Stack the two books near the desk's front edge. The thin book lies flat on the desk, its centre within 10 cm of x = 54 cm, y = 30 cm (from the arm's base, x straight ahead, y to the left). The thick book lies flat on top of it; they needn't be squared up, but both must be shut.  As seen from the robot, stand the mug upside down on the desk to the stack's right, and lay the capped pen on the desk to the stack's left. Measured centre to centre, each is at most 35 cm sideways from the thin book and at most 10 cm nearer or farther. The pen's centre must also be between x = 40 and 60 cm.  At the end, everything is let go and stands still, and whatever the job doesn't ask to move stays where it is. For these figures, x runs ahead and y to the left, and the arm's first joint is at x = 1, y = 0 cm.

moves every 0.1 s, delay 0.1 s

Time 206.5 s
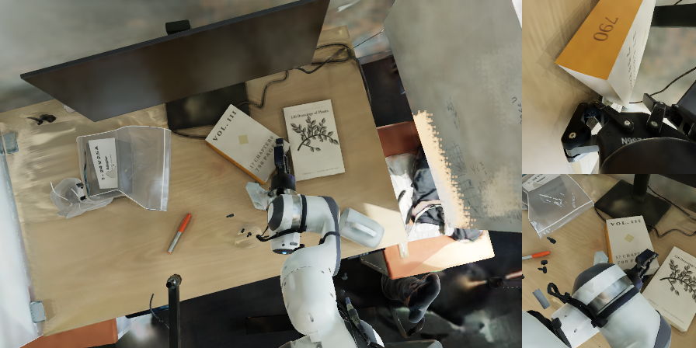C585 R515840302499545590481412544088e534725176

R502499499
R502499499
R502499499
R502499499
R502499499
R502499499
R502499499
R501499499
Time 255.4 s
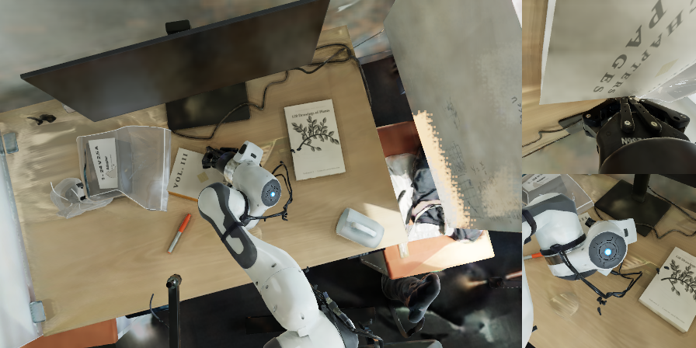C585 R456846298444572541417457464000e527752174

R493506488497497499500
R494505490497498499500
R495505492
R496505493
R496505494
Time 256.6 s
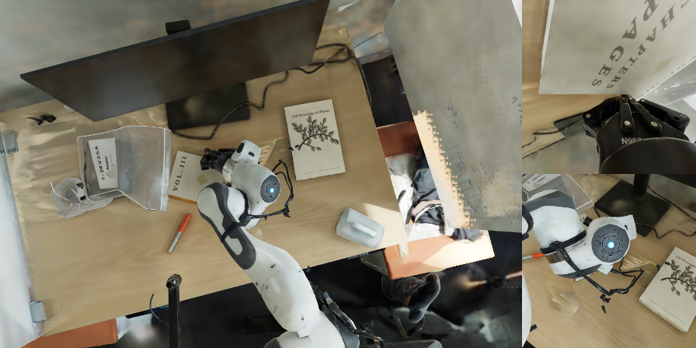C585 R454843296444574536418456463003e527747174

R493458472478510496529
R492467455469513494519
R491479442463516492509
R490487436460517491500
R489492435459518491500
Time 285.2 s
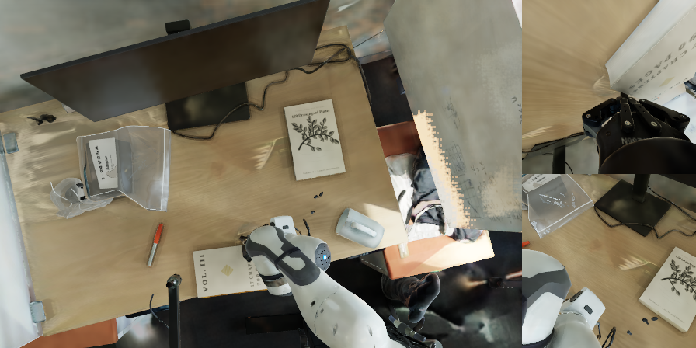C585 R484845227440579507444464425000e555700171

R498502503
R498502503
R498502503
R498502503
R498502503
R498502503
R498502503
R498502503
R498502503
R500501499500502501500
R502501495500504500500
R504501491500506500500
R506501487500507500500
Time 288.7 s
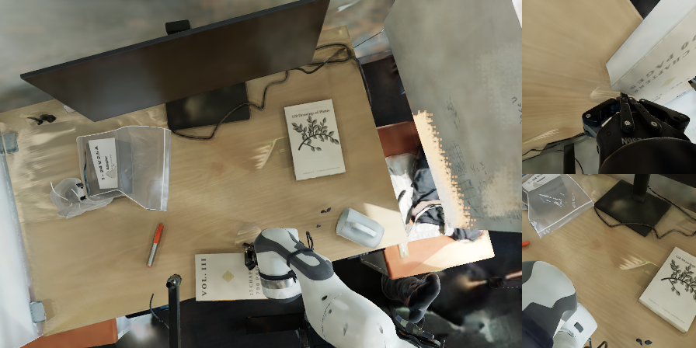C585 R486845223441580512438464430003e559698171

R527444552504495495540
R539447558507491492535
R549460560508487488525
R552471560508485486515
R552479563509484485505
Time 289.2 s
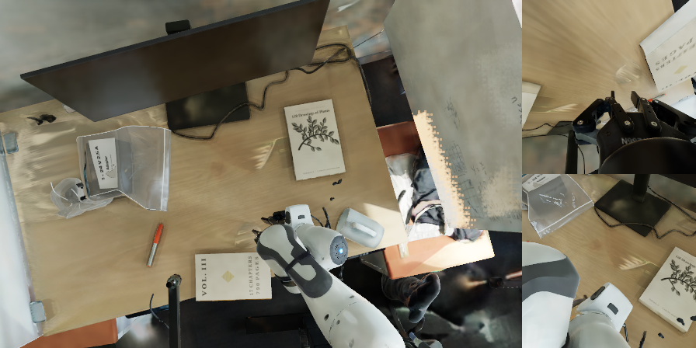C585 R502833241449585512444478420048e558691166

R550484565509484485500
R550485567509483485500
R549487569509483485500
R549489571509483485500
R550492572509483485500
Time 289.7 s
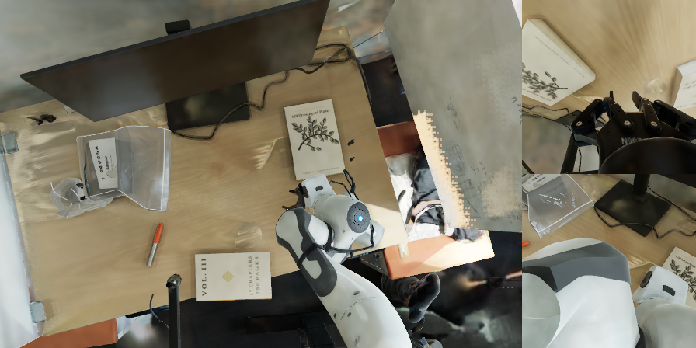C585 R523829261463592514461499408048e557693167

R551493573509482484500
R552494574510481484500
R552493575510481483500
R552492575510481483500
R552492575510480483500
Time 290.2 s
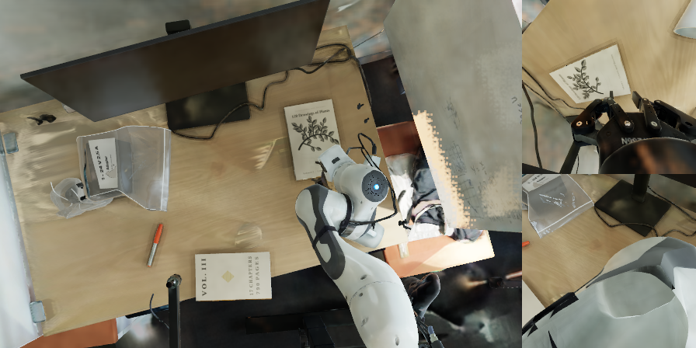C585 R545828283478596520483516403048e559703173

R552491575510480483500
R551500574510481483500
R551508572510482484500
R538522558508486488500
R526533544505490491500
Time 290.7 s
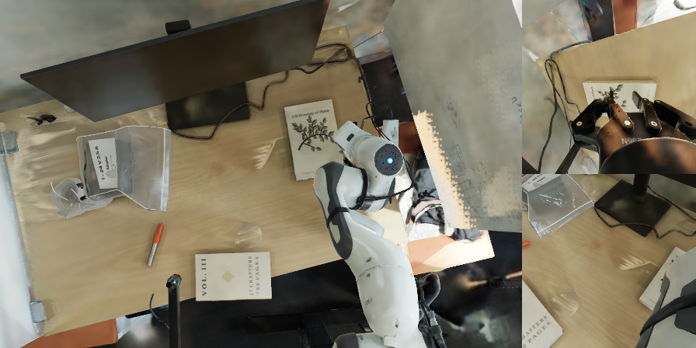C585 R564831303490596528509529405048e561718179

R512525530503494494500
R503511523502497496500
R499496519502498497500
R499486517502498497500
R499483514501499497500
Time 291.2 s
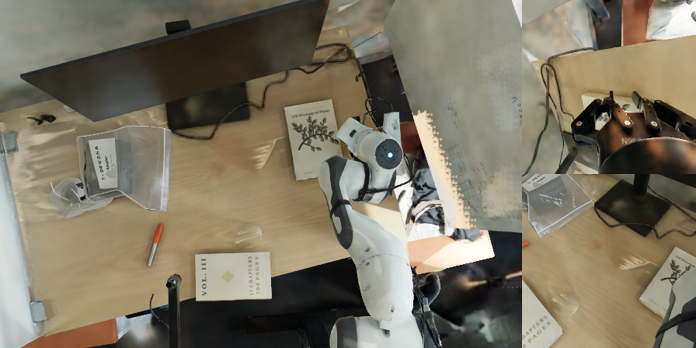C585 R567841308492595530513531406048e563732182

R499484511
R499488509
R499492507
R499496505
R500500502
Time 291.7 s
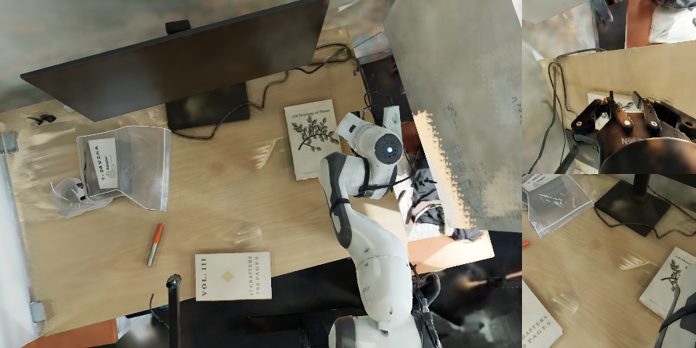C585 R567837310493595530516530406048e563732182

hold
hold
hold
hold
hold
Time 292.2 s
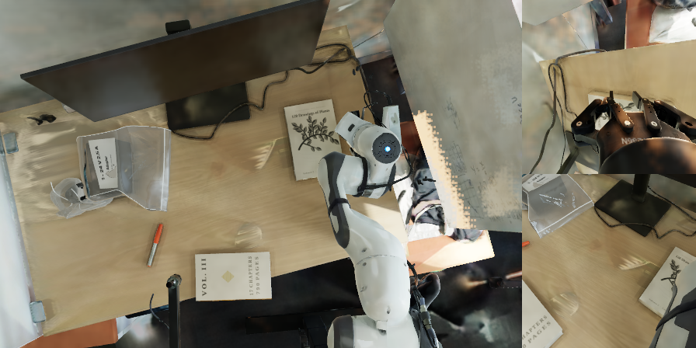C585 R567837311494595530515530406048e562735182

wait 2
R500509500
R500520500
R500530500
R499537501
R496531503
R493521504
R490510505
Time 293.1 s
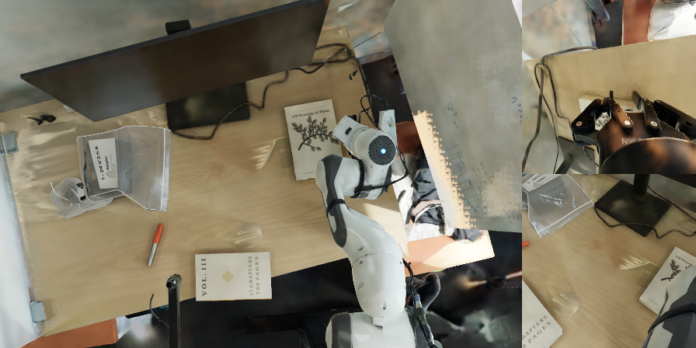C585 R566848309494596528515528405048e562740182

R488502505503500501500
R486499505503499501500
R485499504503498501500
R478499504502494501500
R472500505502490501500
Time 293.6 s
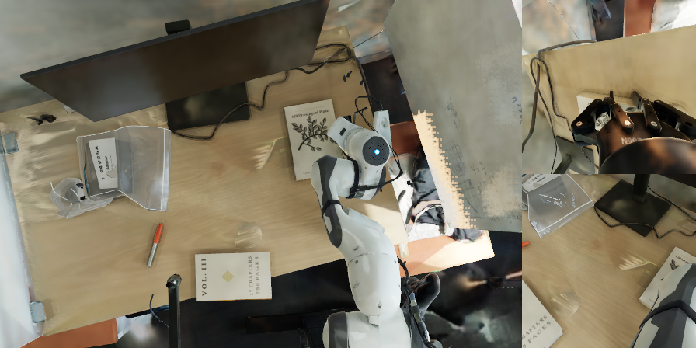C585 R562848310494596529516529406048e561743182

R465500505502486501500
R460501504501484502500
R458502502501482502500
R458503500500482502500
R459503499500481502500
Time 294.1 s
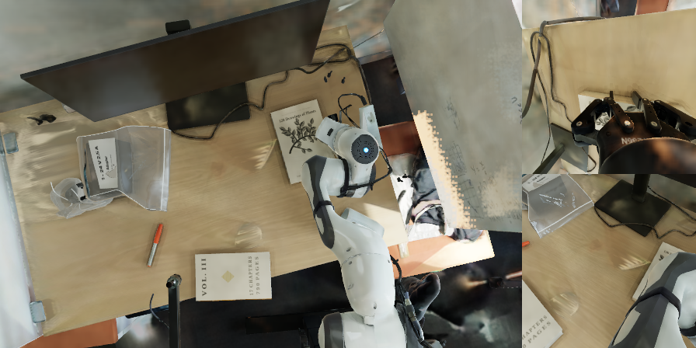C585 R552848311490595529530530410048e558744182

R459503497500481502500
R459503496500481502500
R460503494500481502500
R460503493500482502500
R461503492500482502500
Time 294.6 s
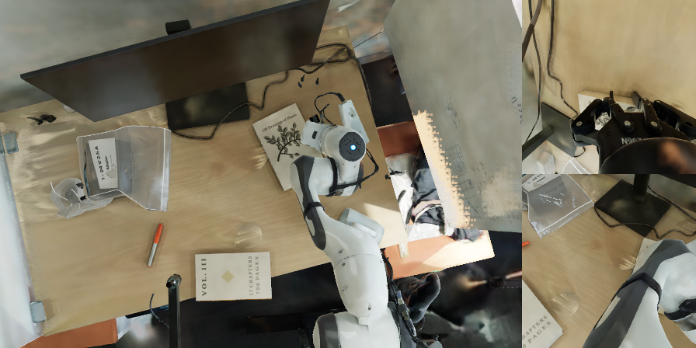C585 R539848310485595526547530417048e556747182

R470503493500486502500
R479502495500490502500
R488502496500494502500
R492502497500495502500
R493502497499496502500
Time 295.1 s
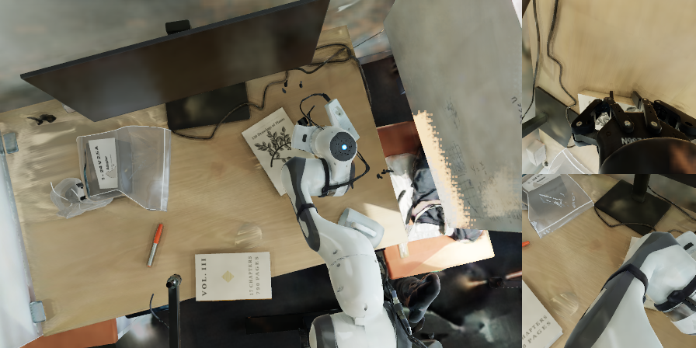C585 R534848309483595525555530422048e554747181

R493502497499497502500
R495502498
R498501499
hold
hold
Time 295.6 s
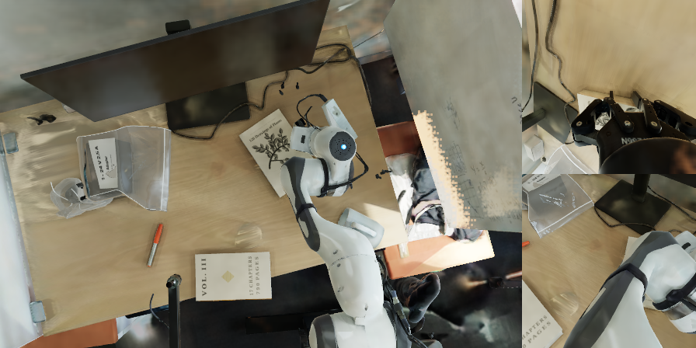C585 R532848308480595524557531423048e554747181

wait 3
R493500495498500498500
R486501490496500497500
R479501485494500495510
R474502482493501494510
R473501480493501492516
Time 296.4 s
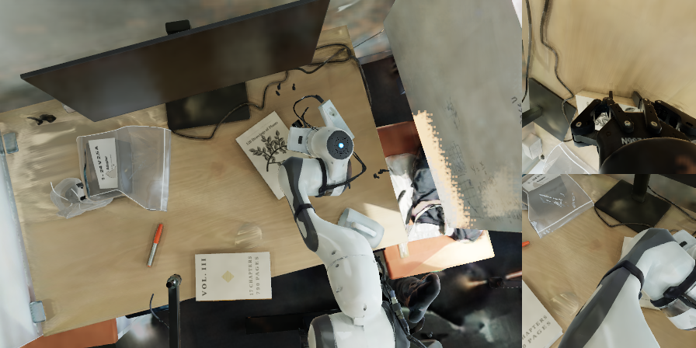C585 R527849305480596519558527423058e552748181

R475500480493502491508
R475499479492502492516
R475498477491503492509
R474498477492501493515
R473499479493500494508
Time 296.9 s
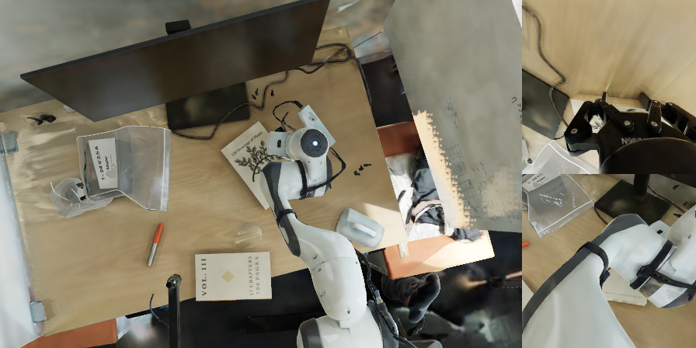C585 R516851297485599508560516422077e546748180

R471499482496494495506
R470500485498490495500
R469500486500485496500
R467500485501482497500
R467501483500480497500
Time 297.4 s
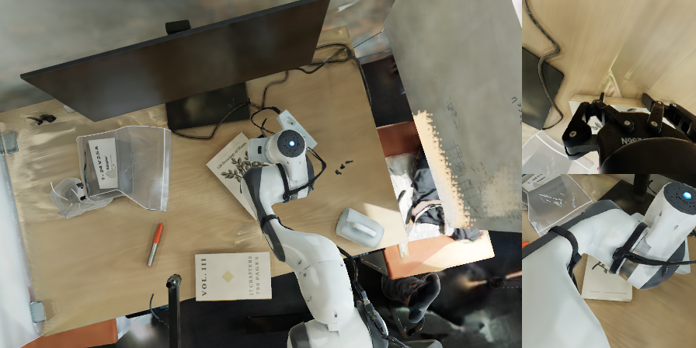C585 R504850291487599503571511430084e541748179

R467501481499479497500
R469501478498479497500
R469500477498479497500
R471500476498479497500
R472500474498478497500
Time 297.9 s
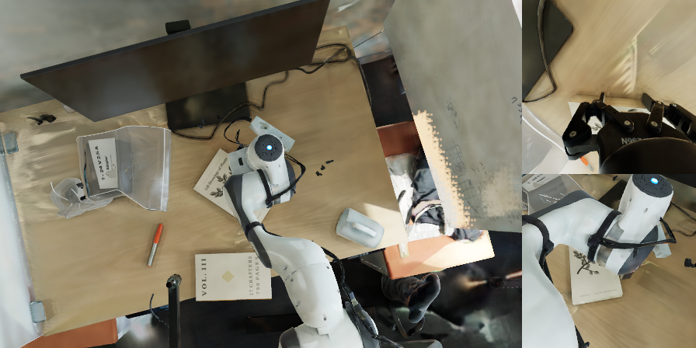C585 R491851283487599497586509451084e536748178

R475499473497479496500
R478499472497480495500
R486498480498486496500
R494497488499492497500
R500496493499496497500
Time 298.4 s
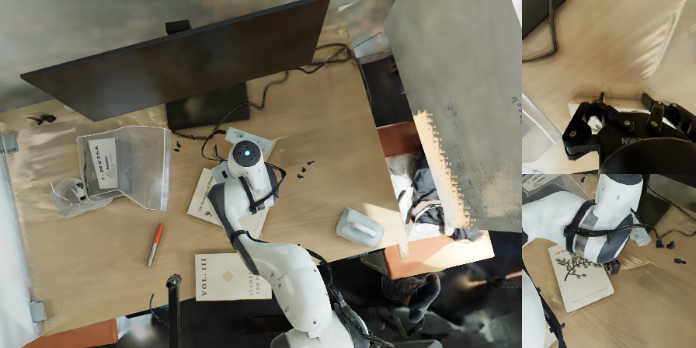C585 R482852276490599492595507470084e532747176

R504496496499498497500
R505496496499499497500
R504496497
R504496498
R503497498
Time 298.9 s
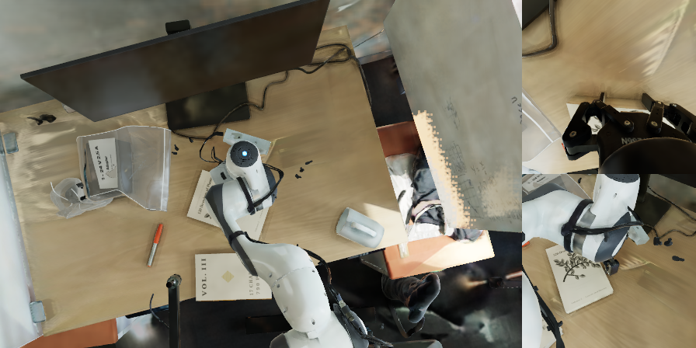C585 R483851275492599491596505471084e531747176

R502497498
R501498499
hold
hold
hold
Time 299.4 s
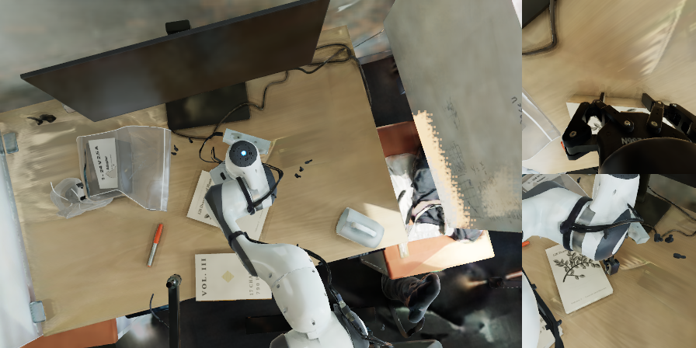C585 R483850275493599491596504472084e531746176

hold
hold
hold
hold
hold
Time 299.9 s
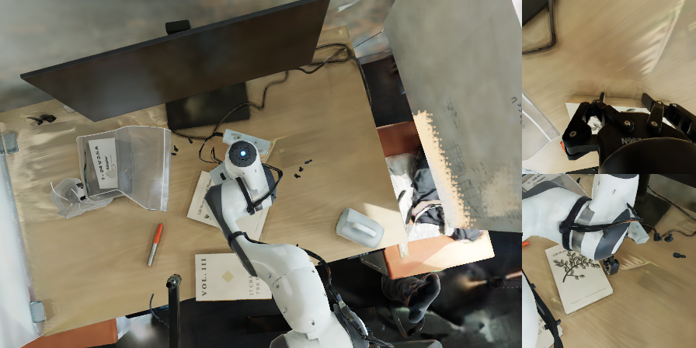C585 R483850274493599490596504471084e531745176

hold
hold
R495501495500496500500
R491501490499492499500
R488501484498489498500
R486501479497486498500
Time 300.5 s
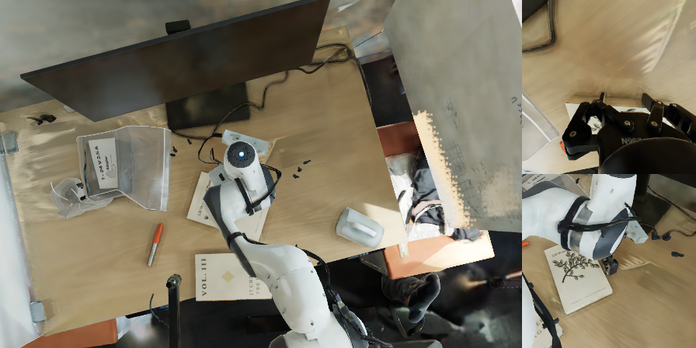C585 R482851273494599490596503474084e530745176

R487500477497485498500
R490499477497484498500
R493498478497485499500
R494498479497485499500
R496498485498489500500
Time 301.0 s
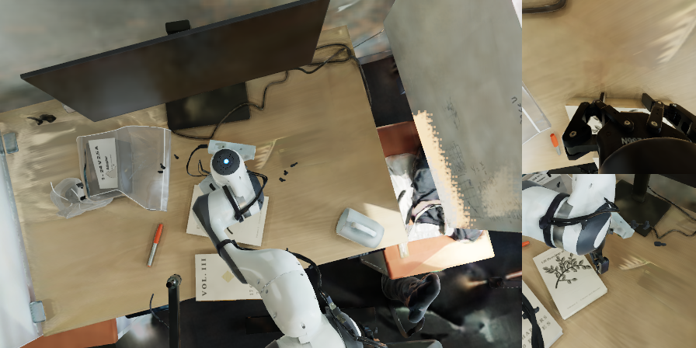C585 R477851267499599488599500488084e527742175

R498498490498492501500
R499499494499494501500
R500499496499495501500
R500500497499496501500
R499500498500496501500
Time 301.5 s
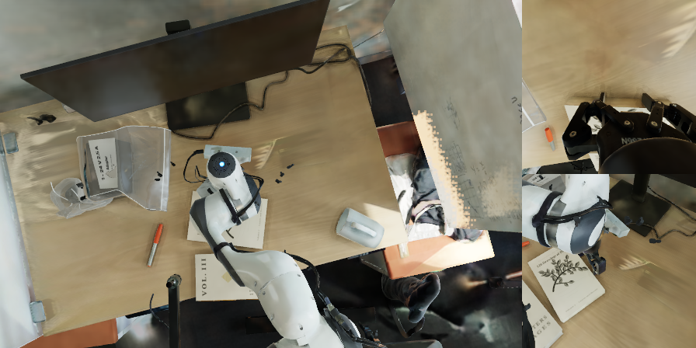C585 R477851265500599487600499492084e527739175

R499500498500497502500e506497503
Re506498503
hold
hold
hold
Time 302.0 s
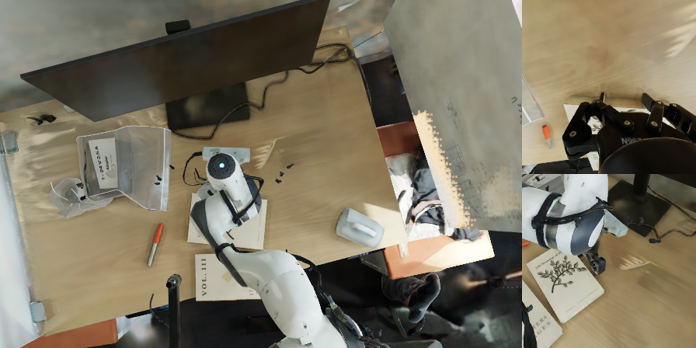C585 R477851264499599486600500495084e528738175

hold
hold
hold
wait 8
R501488513
R502476524
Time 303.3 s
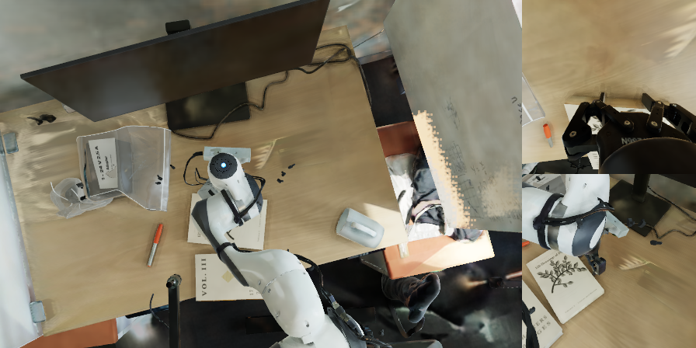C585 R477850264499599487600501495084e529738175

R506454523499503499500
R509440519498504500500
R525445503493516500500
R540451487488527501500e530448506
R553462471482538502500
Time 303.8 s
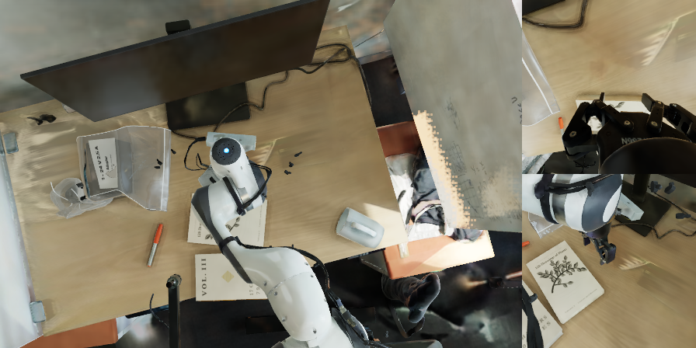C585 R481834271498599486599500487084e531734176

R562470458478544502500
R564476448476548502500
R561478443475549501500
R553480437474549501500
R546481435474549501500
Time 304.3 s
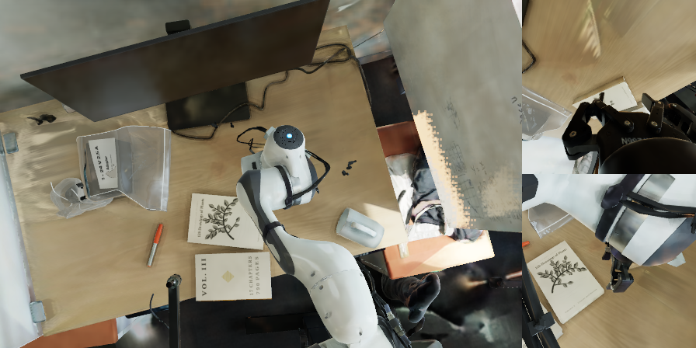C585 R506824260480592467574492433084e549714176

R535485432474549500500
R527488431474549499500
R516491431473548499500
R509493433472547498500
R502494436471546498500
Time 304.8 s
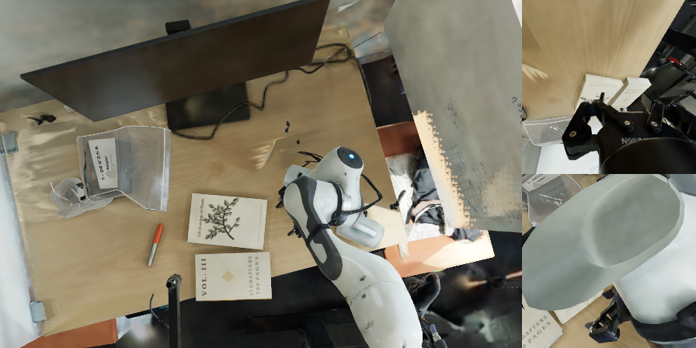C585 R516821236456578455527464411084e561699171

R499494440470545498500
R495494444469545498500
R493494446469544498500
R492493448468544498500e514474478
R491493450468544498500e513474477
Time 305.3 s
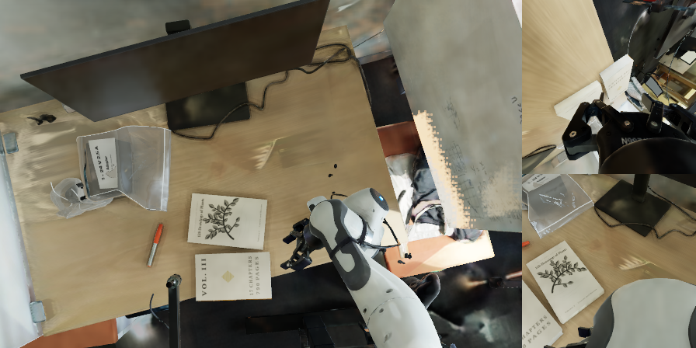C585 R513821212432559457482430431084e566690165

R489493451468543499500
R487493451468543499500
R488508457471539499500
R489523464474535499500
R490544481483524499500
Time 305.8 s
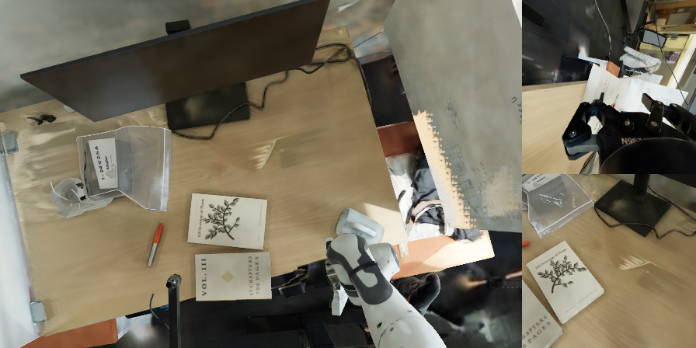C585 R508823192415545474459411478084e570686161

R491560496490514499500
R490563509495508500500
R489563516499505501500
R491547520501504502500
R493532522502503501500
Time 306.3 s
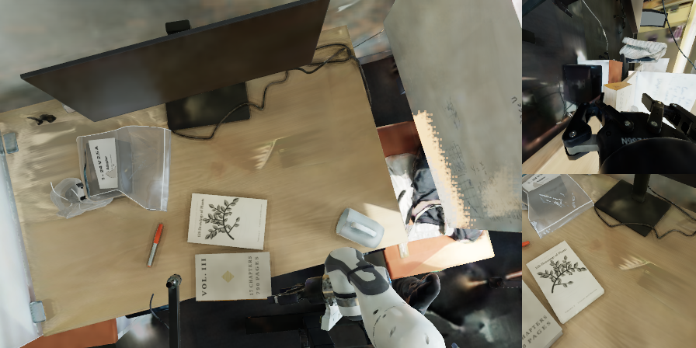C585 R506840185413544478456410492084e572695167

R495518522502503501500
R497510523503503500500
R497507521503502500500
R498506520502502500500
R498507515
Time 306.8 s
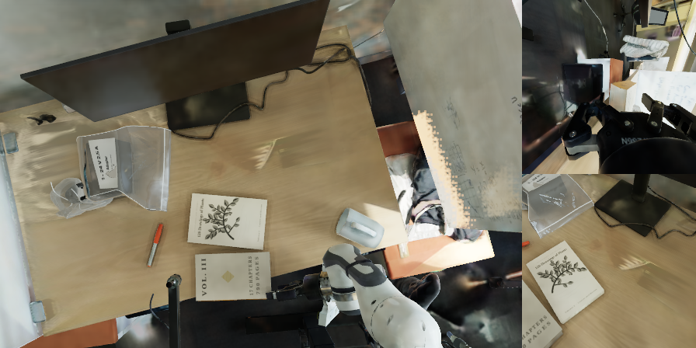C585 R505843188412544480457410492084e572700171

R498507509
R499506503
R500505499
R501502499
R502500499
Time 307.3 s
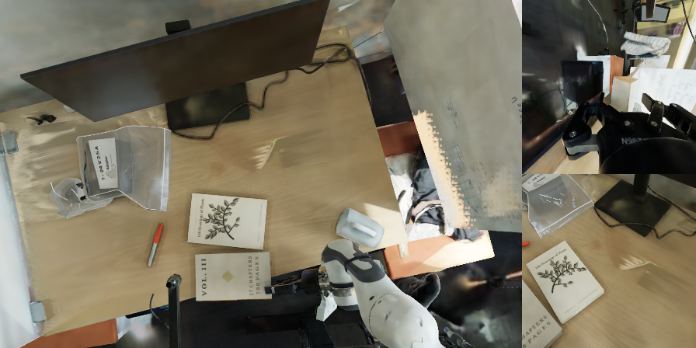C585 R504845191412543481457410492084e572702172

R503498500
R502498500
R501497499
R500497499
R500497499
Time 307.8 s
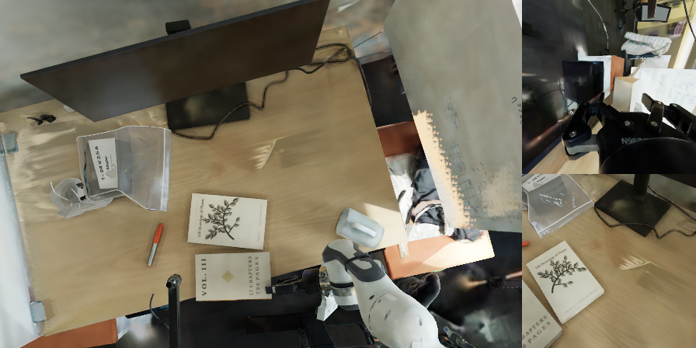C585 R505845191412544481457410492084e572702172

R500497499
R500497499
R501497499
R501497499
R501497499
R500497499
R500498498
R500498497
R500499498
hold
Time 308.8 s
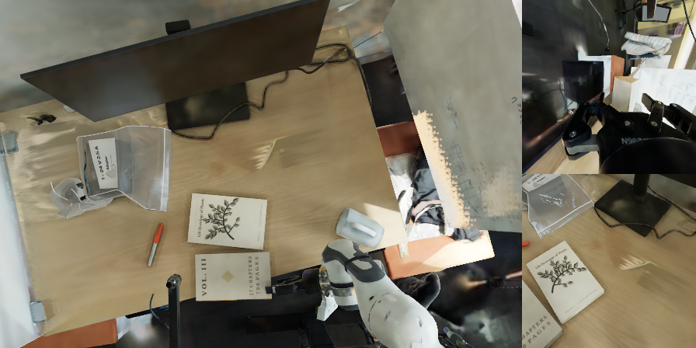C585 R505845191412544481457410492084e572702172

hold
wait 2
R494501498500500503500
R488503496499500506500
R483504495499500507500
R480507496499501507500
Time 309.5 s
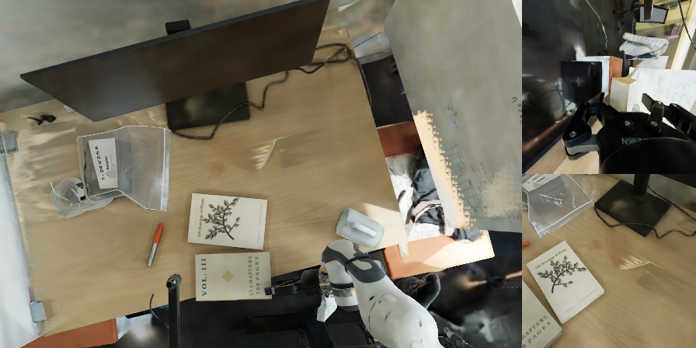C585 R504844190411542480459409492084e572702172

R478508497499501506500
R476508499499501506500
R475507501499501506500
R475507502500501506500
R475507503500501506500
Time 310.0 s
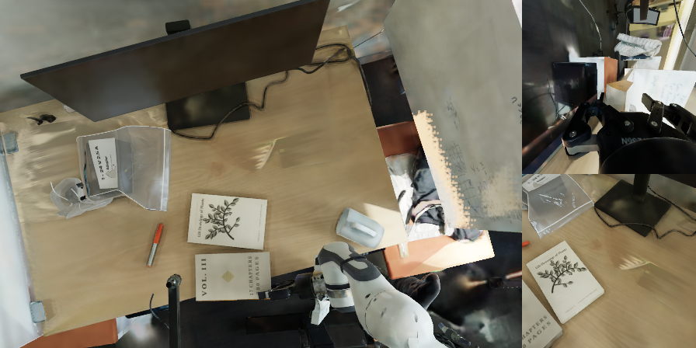C585 R497843187409536479465407494084e571705173

R475507502500501506500
R480507504500501505500
R484506505500501504500
R488505506500501503500
R490504507
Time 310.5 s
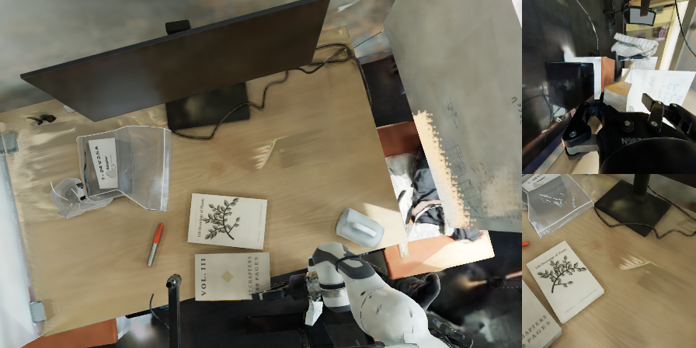C585 R493844186408533479468406494084e571708175

R491504506
R491504506
R492504506
R494504504
R498503503
R501502501
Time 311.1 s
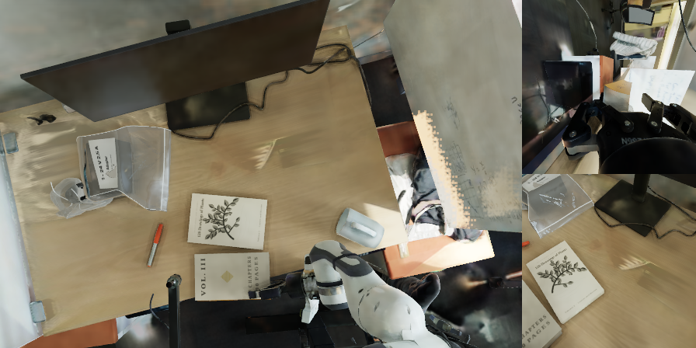C585 R491845187407531480470405494084e571709176

R503501500
R503499500
R503499500
R503499499
R502499498
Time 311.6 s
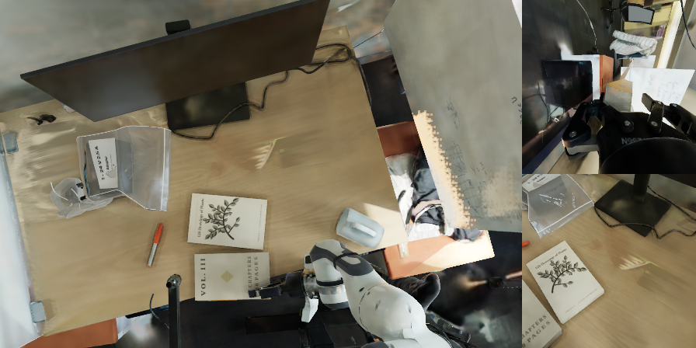C585 R491845188407531481470405494084e571710176

R501499497
R500499497
R500499497
R500499497
R501500498
hold
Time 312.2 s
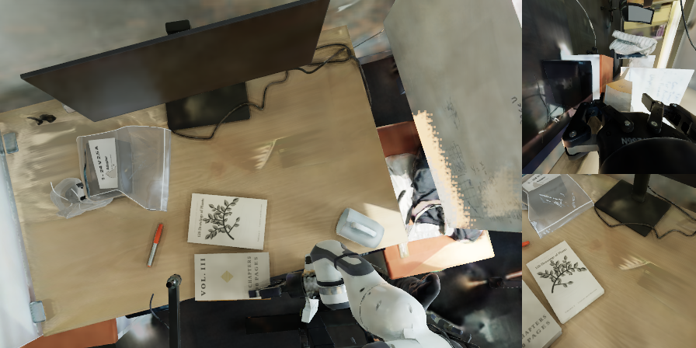C585 R491845187407530480470405494084e572710176

hold
hold
hold
R501500500500500499460
R501500500500500499460
R501500500500500499460
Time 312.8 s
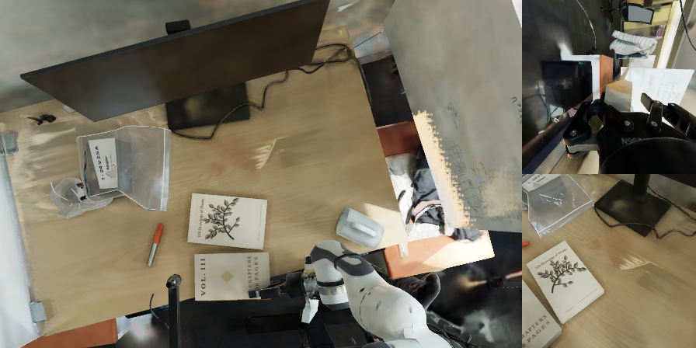C585 R491845187407531480470405494075e572710176

R499497500500500501460
R498495500500500501460
R499496500500500501460
R498496500500500501460
R499496500500500501460
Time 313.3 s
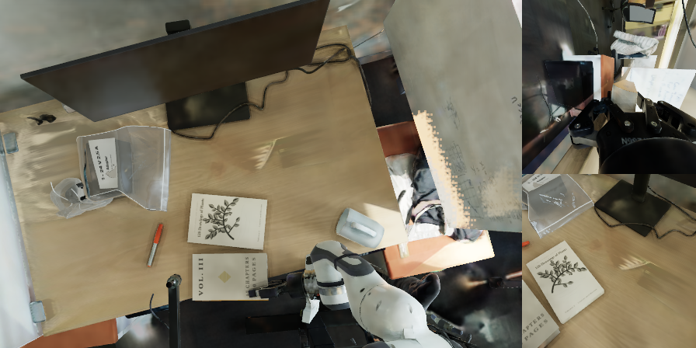C585 R491846187407532481469405494056e572710176

R499498500
hold
hold
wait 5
R499496500499500502490
R499492500499500505490
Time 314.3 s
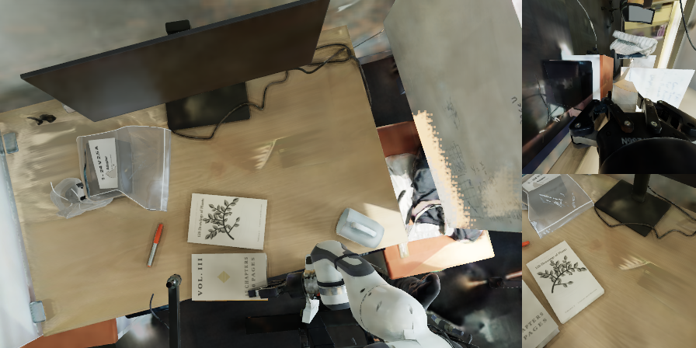C585 R491845187407531480470405494055e572710176

R500488500498500507490
R501486500498500508460
R502486500498499508460
R503487499498499508460
R503493499499499506460
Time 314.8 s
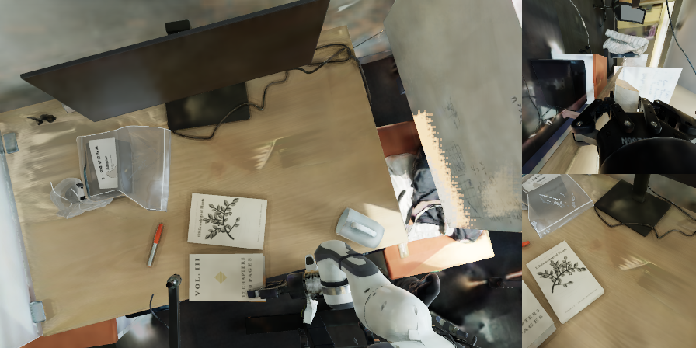C585 R490839187404521481479402496044e574710175

R503498499499499504460
R503501499499499502460
R503501500499498502460
R503501500499498502460
R503501500
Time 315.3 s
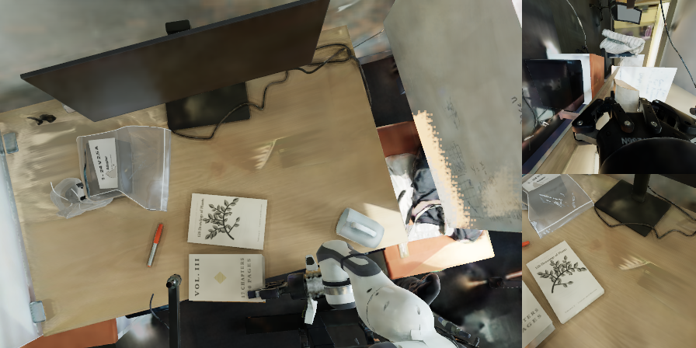C585 R490838187404520481481402496043e575710175

R503501500
R502502501
R501501502
R500501502
hold
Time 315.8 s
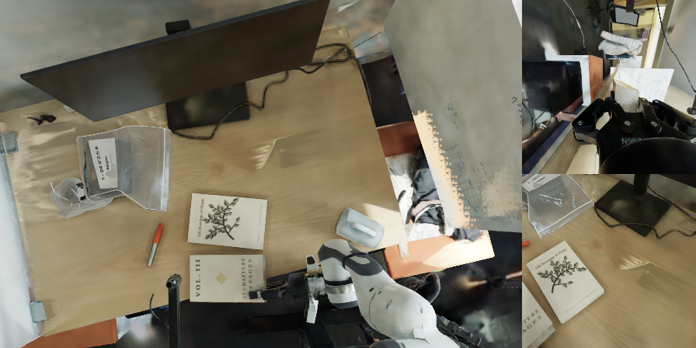C585 R491838187404518479483402497043e576712176

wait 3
R499494501501501502490
R499488501501501504490
R499482501501501506490
R499476502501501509490
R498468504501501511490
R497461505501502512490
R495460512502506511490
